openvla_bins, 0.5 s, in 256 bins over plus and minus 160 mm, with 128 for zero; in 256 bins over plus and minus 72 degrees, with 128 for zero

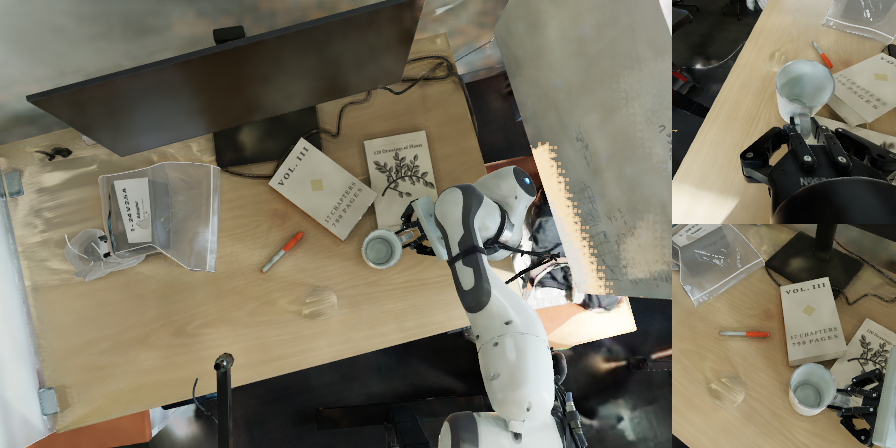R 155 35 1328, -59 34 73, -42 -90 8, 31. Camera 1408, -1 -9 -100

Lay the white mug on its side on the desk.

128 128 128 128 128 128 92
